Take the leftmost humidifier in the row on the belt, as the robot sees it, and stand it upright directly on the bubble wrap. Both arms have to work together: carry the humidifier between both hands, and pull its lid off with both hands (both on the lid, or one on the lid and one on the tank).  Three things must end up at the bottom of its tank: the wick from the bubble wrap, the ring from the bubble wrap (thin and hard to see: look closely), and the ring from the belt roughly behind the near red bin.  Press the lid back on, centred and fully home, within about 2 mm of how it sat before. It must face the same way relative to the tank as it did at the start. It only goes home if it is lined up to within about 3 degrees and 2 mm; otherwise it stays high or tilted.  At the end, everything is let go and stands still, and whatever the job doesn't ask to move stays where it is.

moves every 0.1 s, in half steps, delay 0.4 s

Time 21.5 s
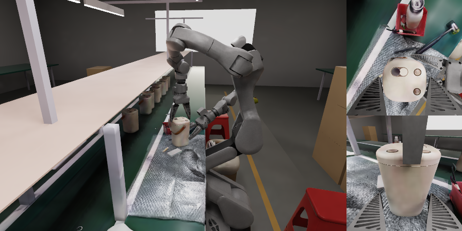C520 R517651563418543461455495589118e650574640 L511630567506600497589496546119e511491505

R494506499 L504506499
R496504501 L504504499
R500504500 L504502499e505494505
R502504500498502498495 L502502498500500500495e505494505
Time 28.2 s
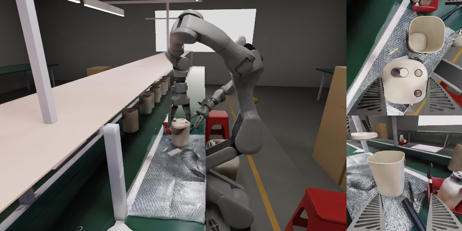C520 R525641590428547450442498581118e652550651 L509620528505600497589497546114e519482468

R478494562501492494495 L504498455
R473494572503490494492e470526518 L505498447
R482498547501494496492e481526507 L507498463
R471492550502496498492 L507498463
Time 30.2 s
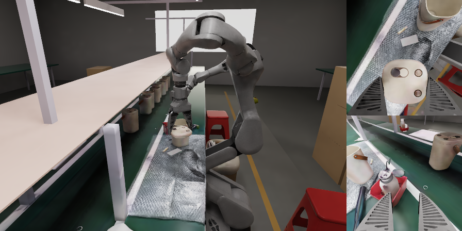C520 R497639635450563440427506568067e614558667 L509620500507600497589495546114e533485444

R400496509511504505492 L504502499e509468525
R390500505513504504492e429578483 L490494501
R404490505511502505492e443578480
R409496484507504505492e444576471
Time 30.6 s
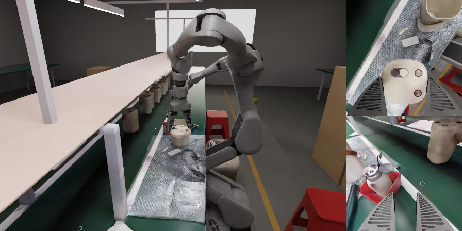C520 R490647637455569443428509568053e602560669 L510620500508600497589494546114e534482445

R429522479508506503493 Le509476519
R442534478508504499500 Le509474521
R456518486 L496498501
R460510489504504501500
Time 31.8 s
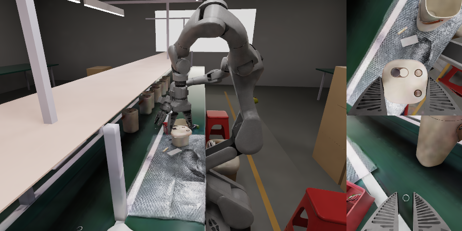C520 R465662633454577457431500573036e584582660 L508619501506600497589496546114e536476451

R492510499
R492508499
R494508499502502500500 Le503490510
R494504501 Le503490510
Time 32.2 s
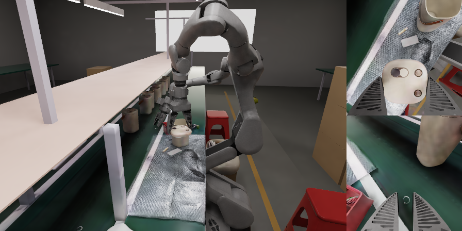C520 R464664632454578457431499573036e583584658 L508619500506600497589496545114e536475452

hold
hold
hold
R496506503502500500495
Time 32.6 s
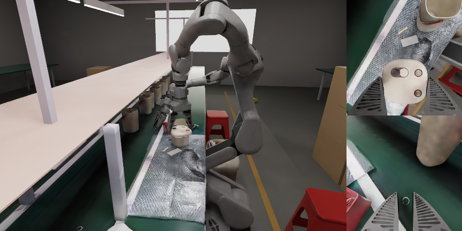C520 R463665631454578458432499573036e582584658 L508619500506600497589496546114e536474453

R496508501502500502495
R496512501500500502495
R500514500500500500495
R502514500500500498495
R502508502500500500495
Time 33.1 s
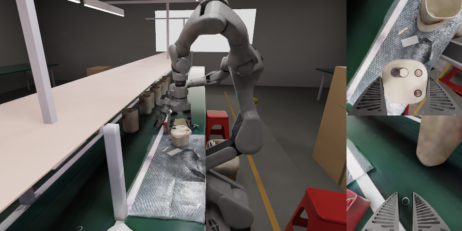C520 R462665631454578459432498573033e582585658 L508619500506600497589496546114e537474453

R503504504500500500495
R505506505
R507506507
R507506505
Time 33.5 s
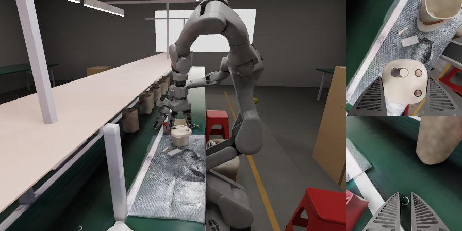C520 R462668631453578459432498573025e581585657 L508619500506600497589496546114e537473453

R505504503
hold
hold
hold
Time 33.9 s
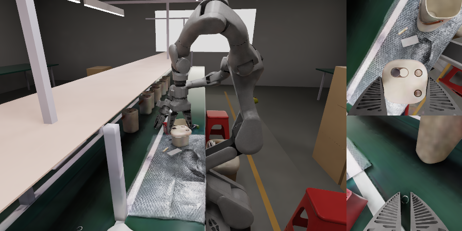C520 R463669632453578459432498573022e582586657 L508619500506600497589496546114e537473453

R500500502500500500495
R500500500500500500495
R500500500500500500495
R500500500500500500495
R500500500500500500495
R500500500500500500495
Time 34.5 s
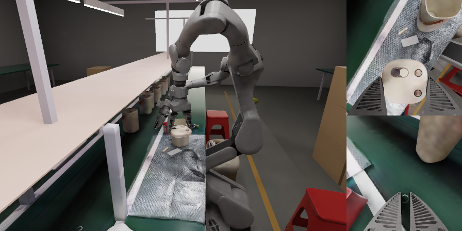C520 R463669632453578459432498573017e582586657 L508619500506600497589496546114e537473453

hold
hold
hold
hold
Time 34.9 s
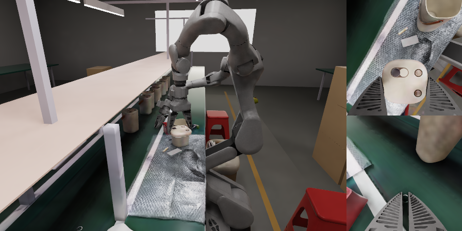C520 R463669632453578459432498573011e582585657 L508619500506600497589496546114e537473453

R507490505
R512480511
R522468513
R529462518
R528468516
R526478513
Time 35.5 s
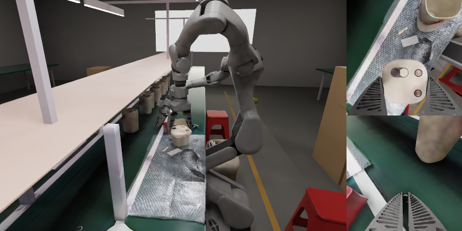C520 R463667633453578459432498573011e583585658 L508619500506600497589496546114e537473453

R517490506
R510500501
R503500495
R501498496
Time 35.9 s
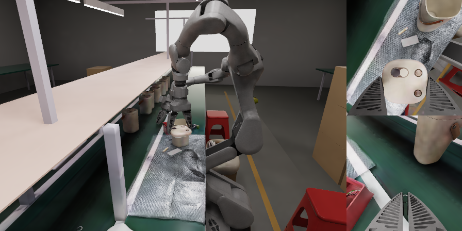C520 R468659637453578459432497573011e587580661 L508619500506600497589496546114e537473453

R501498496
R501500496
hold
hold
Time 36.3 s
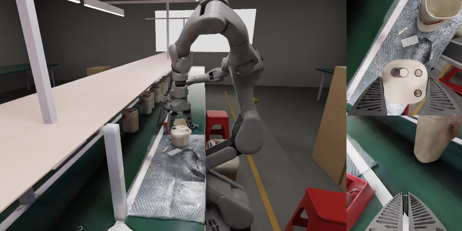C520 R469659638453579459432498573011e588579662 L508619500506600497589496546114e537473453

hold
R499484492
R498468486
R498436472502500502500
R501414460504500499500
R513410448505498495500e491486507
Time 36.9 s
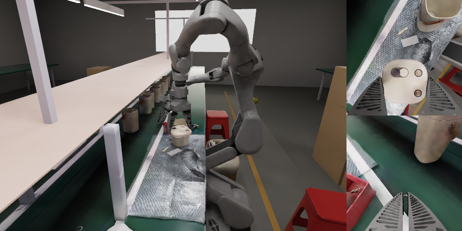C520 R469659637453578459432498573011e588578663 L508619500506600497589496546114e537473453

R515408446505498495500e482496500
R521414433505498495500
R527414428507498493500
R530418425511496492500
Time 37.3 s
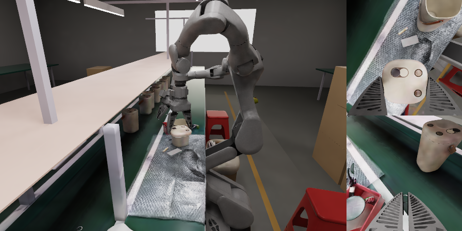C520 R469642629454579460432498574011e587574665 L508619500506600497589496546114e537473453

R532422423511496492500
R527436430511496492500
R516442453514498496500e447392529
R507436465514500500500e449392523
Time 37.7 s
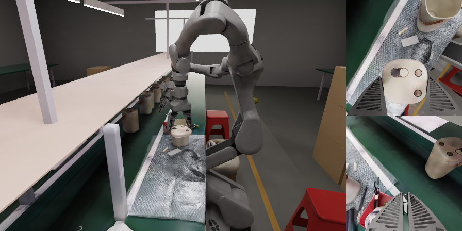C520 R476628615461584463431499572011e581570666 L508619500506600497589496546114e537473453

R492440485511502505500e464422515
R491442477513500504500e456428506
R507456459512498498500
R505444447512496500500
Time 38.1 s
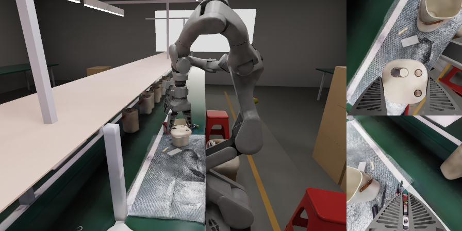C520 R486624600470589465429503570011e572560668 L508619500506600497589496546114e537473453

R486450470509498505500
R491466467508498503500
R520486451511498494500
R522482438513496494500
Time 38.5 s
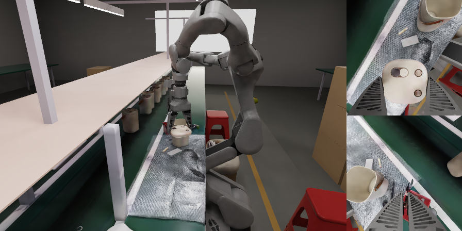C520 R493619591477593472428503570011e562548668 L508619500506600497589496546114e537473453

R501480462508496499500e457446482
R503486461508496499500e457440478
R512490452512498496500
R522494438513496492500
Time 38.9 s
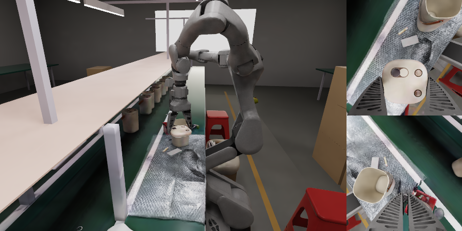C520 R498617583482596479427501568011e551541665 L508619500506600497589496546114e537473453

R509494460510498497500
R509500464508498497500e460444461
R517508461509498495500e460438455
R507500461510496499500
